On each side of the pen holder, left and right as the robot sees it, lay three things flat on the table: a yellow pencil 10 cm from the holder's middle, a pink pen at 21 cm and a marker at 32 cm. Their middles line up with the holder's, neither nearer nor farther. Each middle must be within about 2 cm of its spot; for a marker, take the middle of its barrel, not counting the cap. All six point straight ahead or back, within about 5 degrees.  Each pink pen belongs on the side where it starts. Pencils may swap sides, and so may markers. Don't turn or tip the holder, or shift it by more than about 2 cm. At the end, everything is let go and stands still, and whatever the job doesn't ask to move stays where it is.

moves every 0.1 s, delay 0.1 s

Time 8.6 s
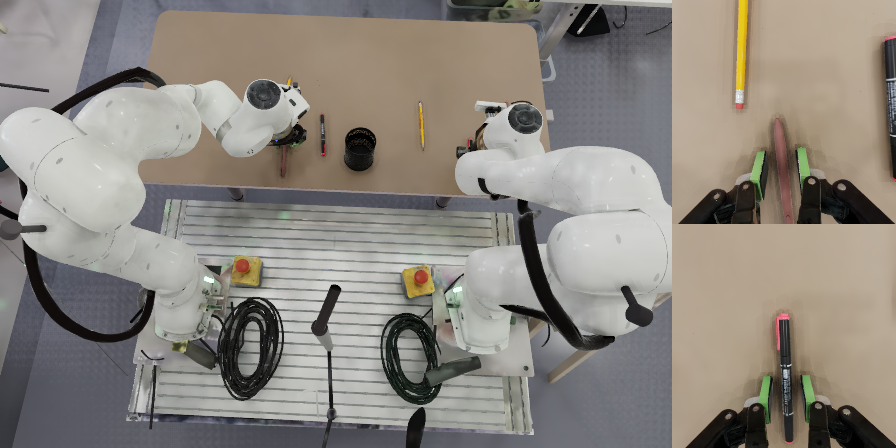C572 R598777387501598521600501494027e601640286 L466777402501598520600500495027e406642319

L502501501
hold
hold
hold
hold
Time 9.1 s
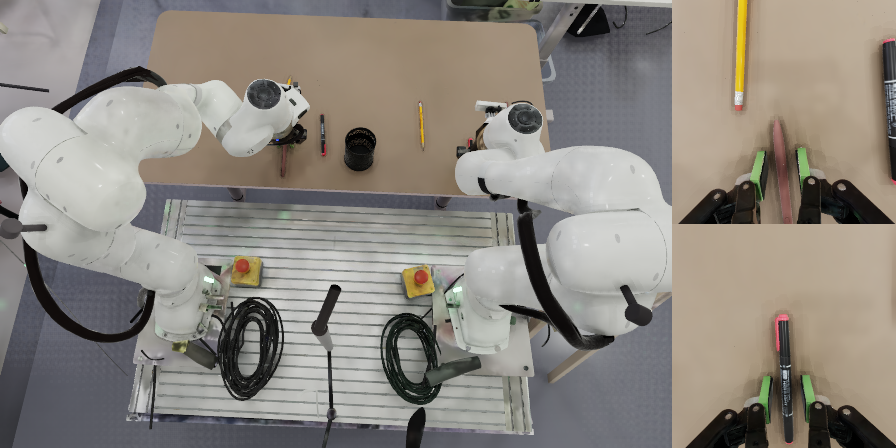C572 R598777388501598521600500494027e601640285 L466777403501598521600500495027e406642318

R501493500 L500494500
R501486500 L500486500
R495478503 L504479501
R488477505 L507476502
R477480509500499500507 L515481505499499501507
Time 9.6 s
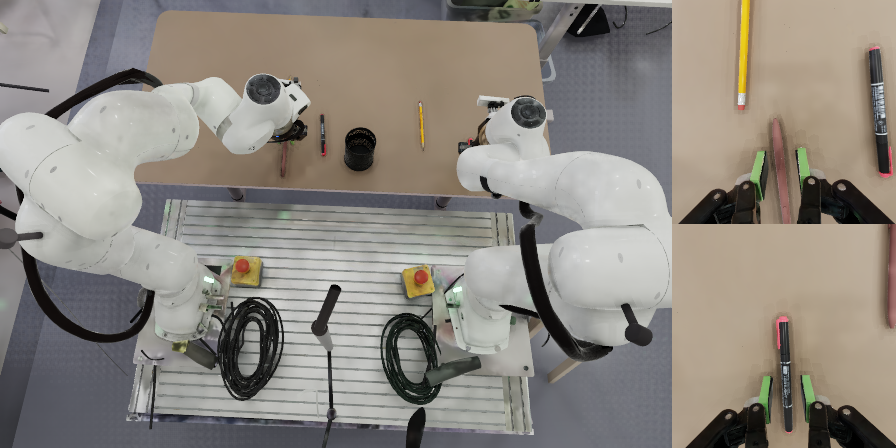C572 R596770389501598521600500494027e601641281 L468770403502598521600499495027e406641316

R472483512500498500507 L519485508499498501507
R479488509499499500505 L516490506500498500505
R478494510 L516494506500498500500
R473495513 L518496507
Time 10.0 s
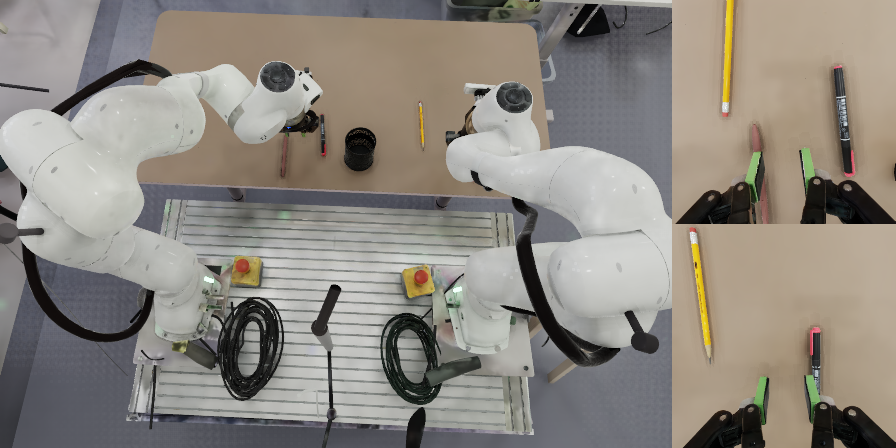C572 R588765393501598521600500496033e600640282 L475766405501598521600499498034e407642318

R475496511 L518496507500499501500
R477499511500499500500 L517499507500498501500
R477502511 L517499507500497500500
R475503511 L517500507
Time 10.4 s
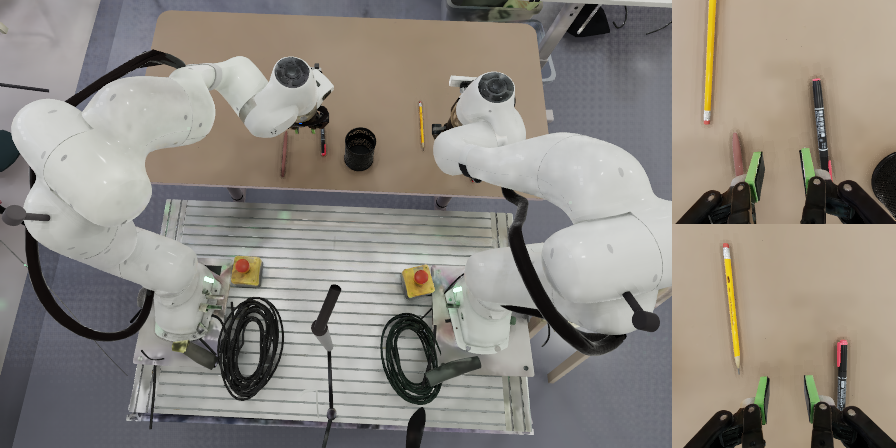C572 R577765399501598521600500497033e598640288 L483766408501598521600499500034e410643323

R481504510 L513501506
R487503509500499500500 L510501505500499501500
R486503508 L511500504
R488503506 L509500504500499501500
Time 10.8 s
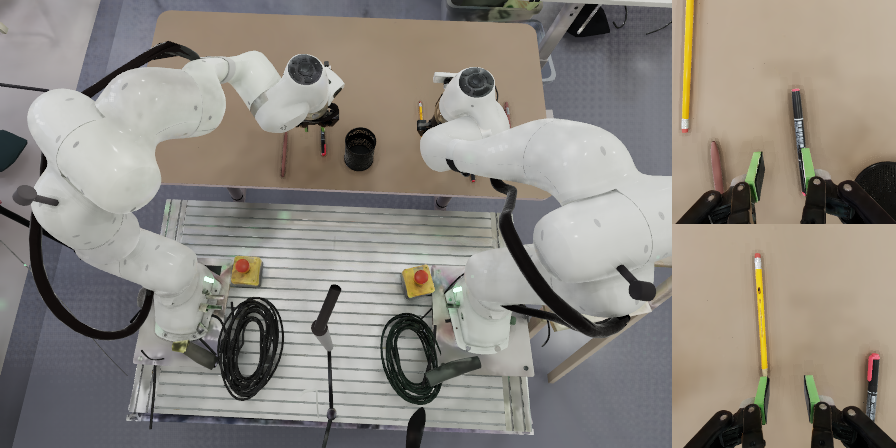C572 R569767403500598520600500498033e596639296 L489768410500598520600500502034e412645329

R491501505 L505500503
R494500503 L503499501
R495500504 L504499501
R494501503 L504499502501499500500
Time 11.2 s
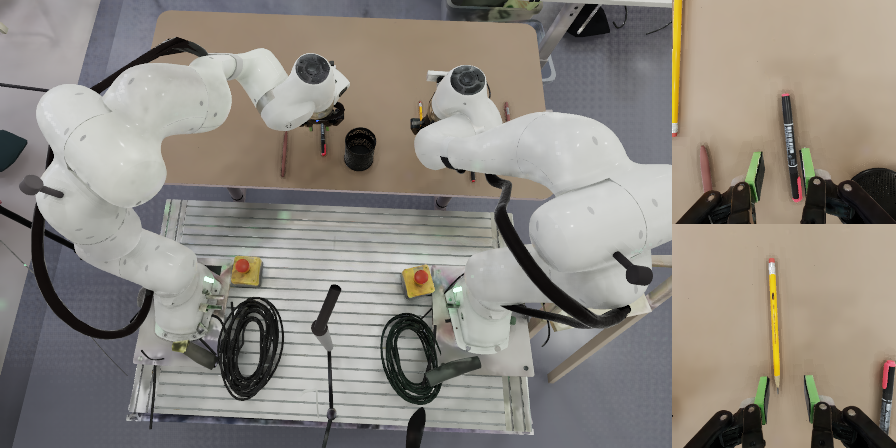C572 R567768404500598520600500498033e596639299 L491768411500598520600500502034e413646331

R493502504 L505499502
R494502504 L505499502
R496500504 L503499502
R498499502 L501499502
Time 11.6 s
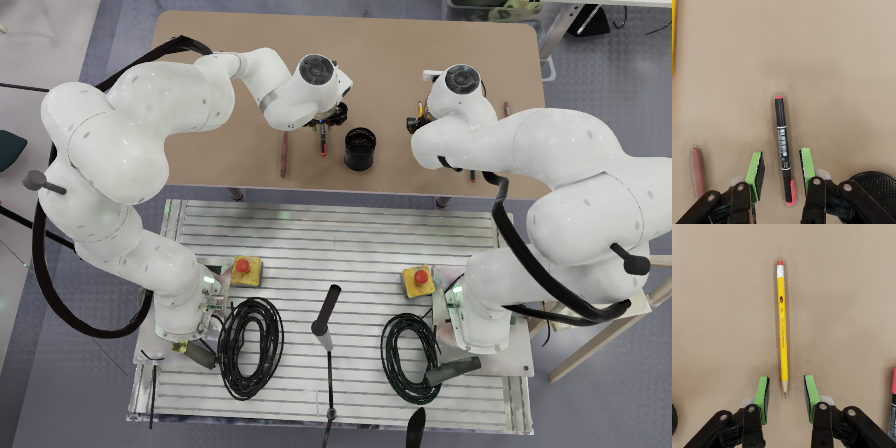C572 R565769405500598520600500498033e595639301 L493769411500598521600499503034e414646332

R499499501 L500498501
L500497501
L499497500
L499497500
R501498501 L499498500
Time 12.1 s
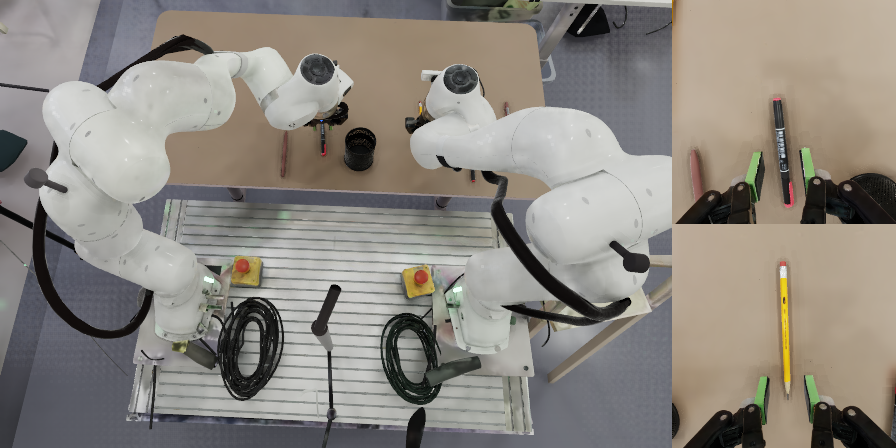C572 R564769405500598520600500498033e595639301 L493769412500598521600499503034e414646333

hold
hold
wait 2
R500507501 L500507499
R500515502 L499515499
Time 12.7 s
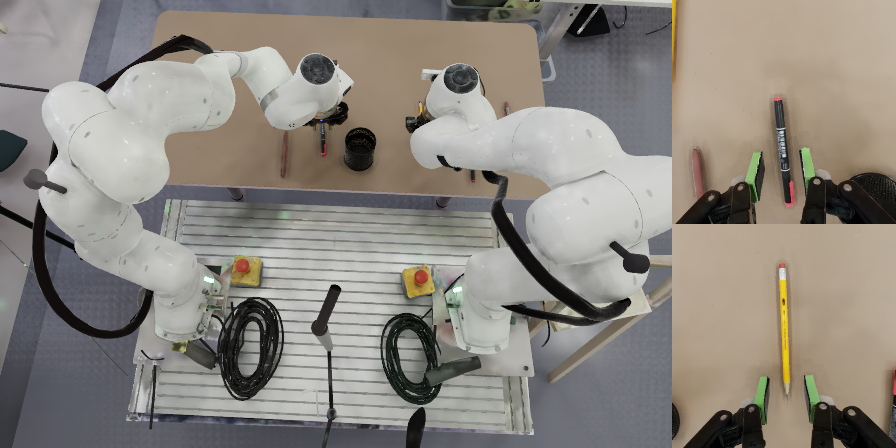C572 R564769405500598520600500498033e595639303 L493769411500598521600500503034e414647333

R500521503 L500520499
R500519503 L501519501
R499511501501500500466 L501511501500500500466
R499506500501500500466 L501506501500500500466
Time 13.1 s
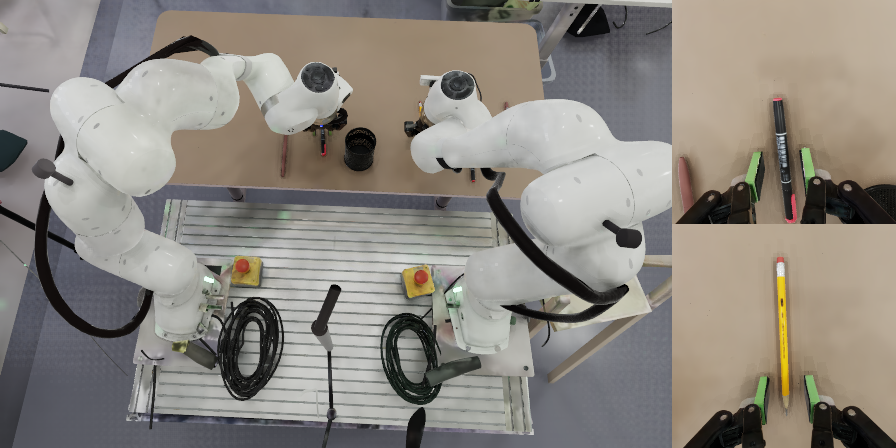C572 R565776406500598520600500498031e594640308 L492776411499598521600500503030e415648336

R500502500500500500469 L501501501500500500469
R500501501500500500477 L501500501500500500480
R499501501500499500486 L501501501500500500489
R499501501500499500493 L500501501500500500490
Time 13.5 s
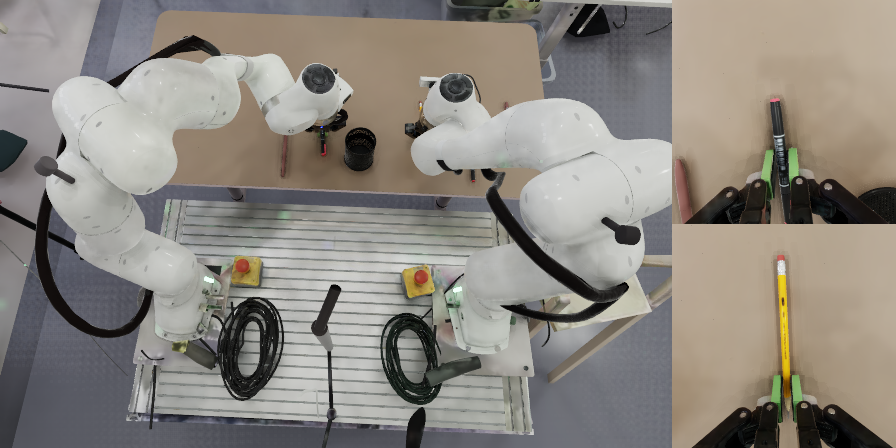C572 R564777406501598521600500498006e594640308 L493776411499598521600500503010e416648336

R500496501500500500493 L500496501500500500490
R500490501500500501493 L500490500
R500480500 L500480499
R500474498 L500475498
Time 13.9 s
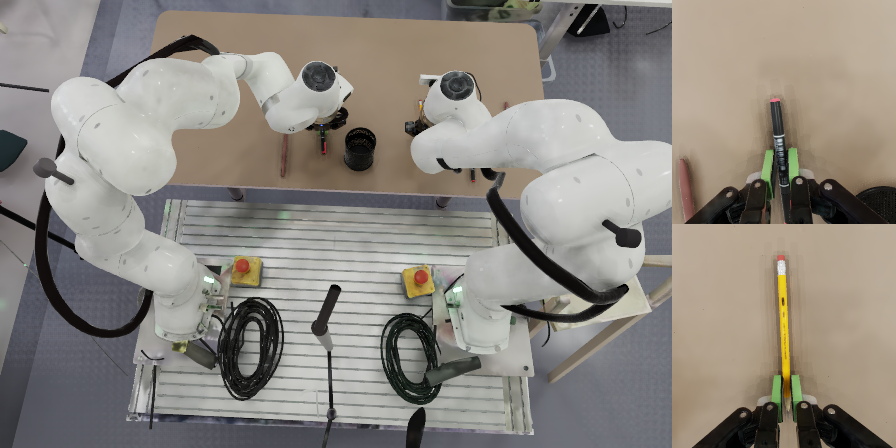C572 R565771406500598521600500498006e594640305 L493771411499598521600500503010e415647335

R499484498 L500484499
R500496498 L499496499
R500503500 L500503499
hold
